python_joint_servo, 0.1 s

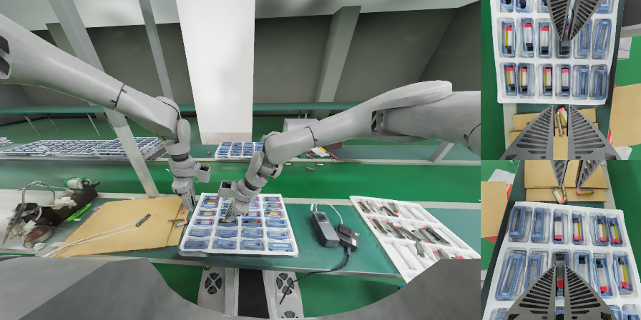R joints 13 -30 -114 -118 81 -45 -1, 150 96 53, 11 41 -90, 99 -2 11, 12. L joints -52 43 150 -123 -55 45 -41, 165 250 117, 0 6 -100, -100 1 0, 23. Base. Camera -236 24 577, 86 2 -50, 1 -100 -2
right.servo_j([0.233, -0.521, -1.986, -2.053, 1.411, -0.779, -0.019])
right.gripper.move(0.012)
left.servo_j([-0.901, 0.758, 2.615, -2.141, -0.960, 0.779, -0.710])
left.gripper.move(0.023)
base.move(0.000, 0.000, 0.000)

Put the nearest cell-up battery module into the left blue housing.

right.servo_j([0.236, -0.532, -1.986, -2.059, 1.411, -0.779, -0.013])
right.gripper.move(0.000)
left.gripper.move(0.024)
